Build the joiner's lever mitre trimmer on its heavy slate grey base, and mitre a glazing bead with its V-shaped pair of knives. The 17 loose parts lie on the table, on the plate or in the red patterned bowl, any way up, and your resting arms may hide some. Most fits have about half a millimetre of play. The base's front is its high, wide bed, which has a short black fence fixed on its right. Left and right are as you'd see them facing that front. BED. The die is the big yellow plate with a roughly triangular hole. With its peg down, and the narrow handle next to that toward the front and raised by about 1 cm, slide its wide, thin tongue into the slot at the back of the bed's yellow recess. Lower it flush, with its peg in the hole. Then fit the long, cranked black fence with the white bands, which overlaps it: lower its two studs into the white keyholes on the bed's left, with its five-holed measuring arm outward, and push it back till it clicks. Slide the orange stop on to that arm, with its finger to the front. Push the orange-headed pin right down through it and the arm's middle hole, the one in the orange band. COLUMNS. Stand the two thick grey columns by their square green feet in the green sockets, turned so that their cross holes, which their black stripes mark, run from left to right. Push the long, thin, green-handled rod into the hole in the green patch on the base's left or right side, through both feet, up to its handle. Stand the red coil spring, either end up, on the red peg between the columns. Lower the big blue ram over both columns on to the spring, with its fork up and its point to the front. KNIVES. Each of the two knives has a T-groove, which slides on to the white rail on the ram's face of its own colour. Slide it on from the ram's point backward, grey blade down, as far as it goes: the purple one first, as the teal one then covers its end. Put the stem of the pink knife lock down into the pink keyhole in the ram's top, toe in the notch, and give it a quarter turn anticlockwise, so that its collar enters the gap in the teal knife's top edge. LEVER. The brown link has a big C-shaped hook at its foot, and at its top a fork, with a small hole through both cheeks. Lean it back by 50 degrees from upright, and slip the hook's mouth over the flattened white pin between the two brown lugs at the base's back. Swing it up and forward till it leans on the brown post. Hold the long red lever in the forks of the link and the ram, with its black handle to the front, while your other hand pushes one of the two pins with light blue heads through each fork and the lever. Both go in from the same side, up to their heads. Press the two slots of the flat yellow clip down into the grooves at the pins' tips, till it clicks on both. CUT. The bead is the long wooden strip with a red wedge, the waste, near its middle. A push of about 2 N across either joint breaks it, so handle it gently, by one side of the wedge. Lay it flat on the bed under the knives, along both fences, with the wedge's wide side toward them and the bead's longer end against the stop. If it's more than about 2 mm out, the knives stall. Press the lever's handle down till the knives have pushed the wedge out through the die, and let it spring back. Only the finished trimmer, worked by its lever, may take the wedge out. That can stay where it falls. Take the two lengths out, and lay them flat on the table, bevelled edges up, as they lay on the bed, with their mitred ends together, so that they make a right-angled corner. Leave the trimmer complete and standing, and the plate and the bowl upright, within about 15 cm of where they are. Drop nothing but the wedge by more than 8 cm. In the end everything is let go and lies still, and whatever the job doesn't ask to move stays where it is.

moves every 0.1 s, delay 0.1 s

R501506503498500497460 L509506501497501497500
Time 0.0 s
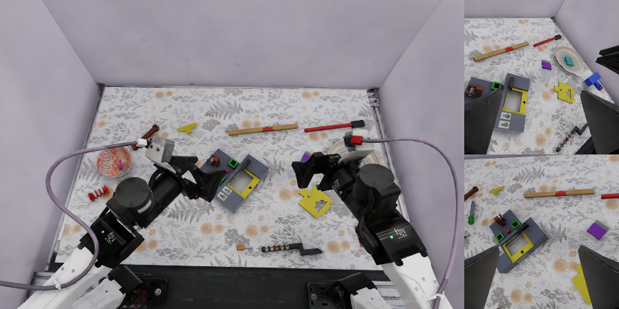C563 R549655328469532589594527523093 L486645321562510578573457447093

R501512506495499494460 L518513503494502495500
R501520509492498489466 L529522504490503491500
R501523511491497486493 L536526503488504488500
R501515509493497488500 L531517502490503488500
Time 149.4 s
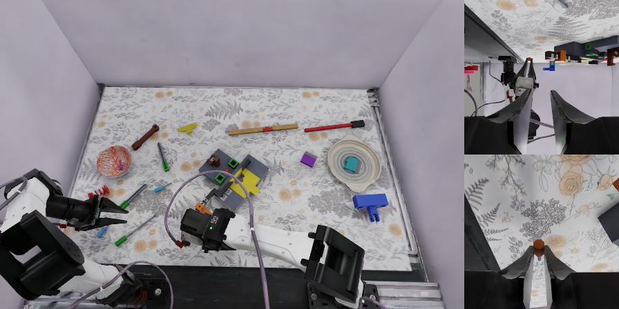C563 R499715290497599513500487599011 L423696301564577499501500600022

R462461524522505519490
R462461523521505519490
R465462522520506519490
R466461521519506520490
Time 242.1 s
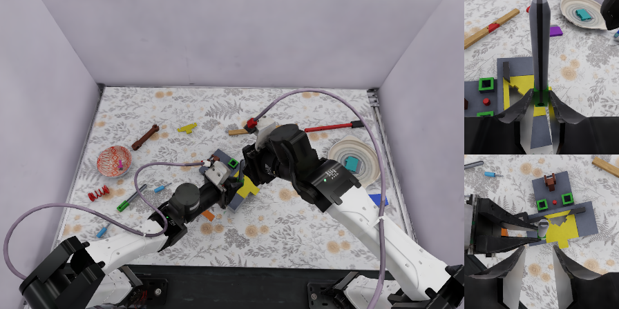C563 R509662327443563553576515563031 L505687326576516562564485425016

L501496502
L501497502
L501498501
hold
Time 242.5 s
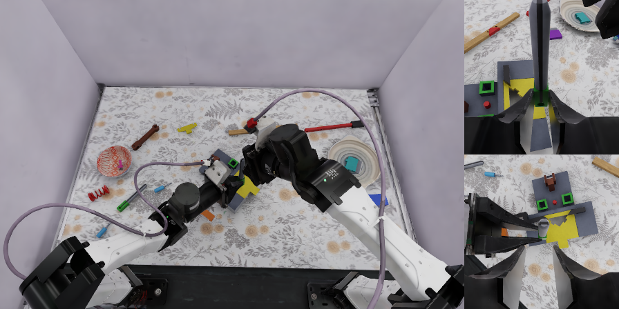C563 R509662327443563553576515563031 L506685327577515563564485425016

hold
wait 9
R499502503500500501508
R497505506500500501508
R496507510501500501506
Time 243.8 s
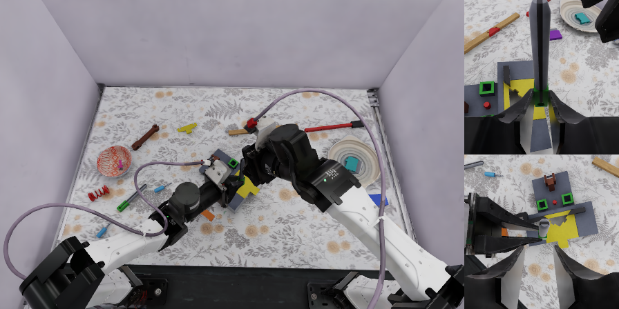C563 R509662327443563553576515563036 L506685327577515563564485425016

R495510513
R492512513
R491513511
R491511508
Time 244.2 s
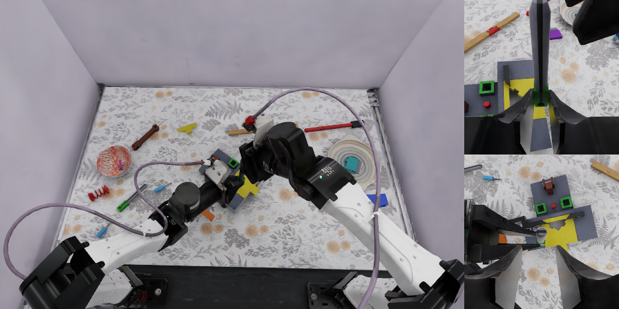C563 R508663329443562554576515563039 L506685327577515563564485425016

R492510506
R493510506
R494509506
R494510506
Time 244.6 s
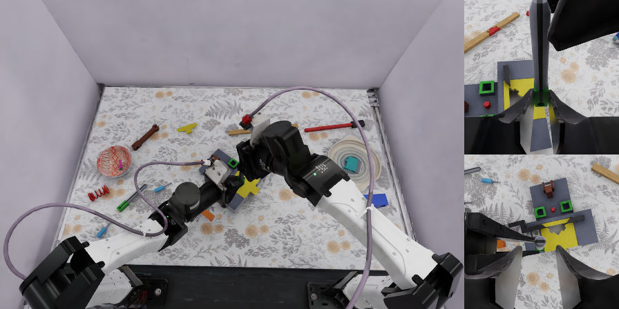C563 R507665331443562554576515563039 L506685327577515563564485425016

R494511506
R495509505
R496508504
R497507502
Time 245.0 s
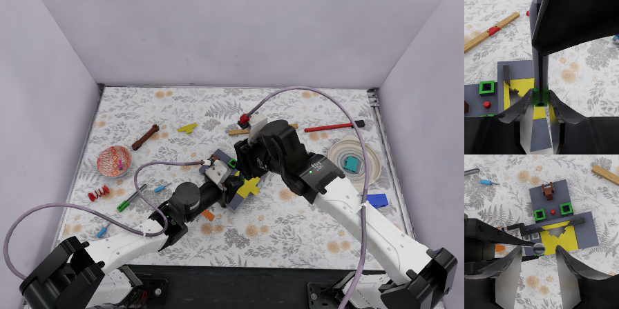C563 R506667333443562554576515563039 L506685327577515563564485425016

R497506501
R498506501
R498506501
R498507500
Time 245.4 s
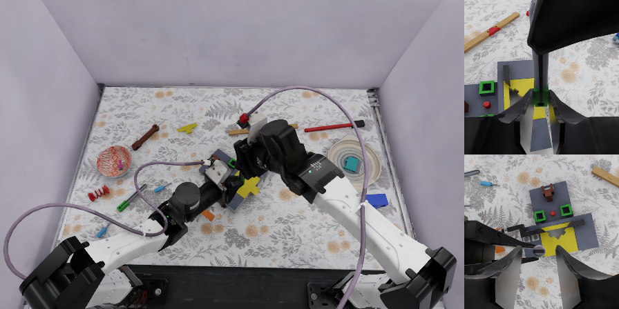C563 R505666333443561555576515563039 L506685327577515563564485425016

R499507499
R500506499
R500504498
R499502499
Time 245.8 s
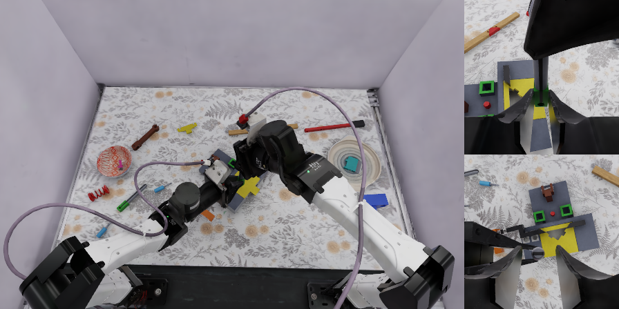C563 R505668334443562554576515563039 L506685327577515563564485425016

hold
hold
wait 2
R500500499500500501461
R500500500500500501461
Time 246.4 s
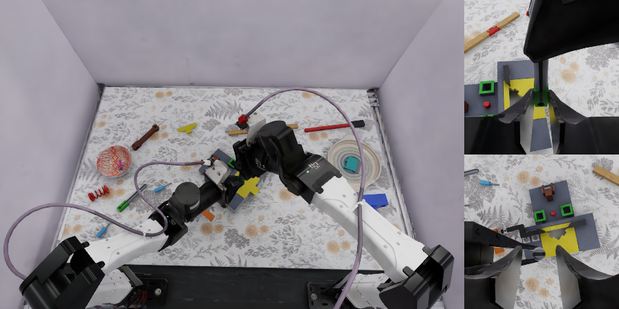C563 R505668333443562554576515563033 L506685327577515563564485425016

R500500500500500501474
R501498500500500501488
R501498500500500500488
R501498500500500500488
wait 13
L500499500500500500516
L500499500500500500516
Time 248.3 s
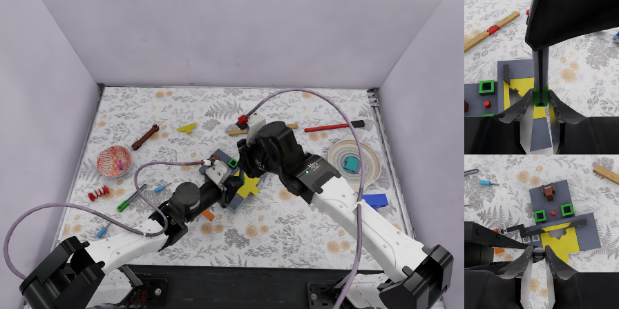C563 R505669333443562554576515563014 L506686327576516562564485425016

L500499500500500500515
R499498501
R499497502
R499497502
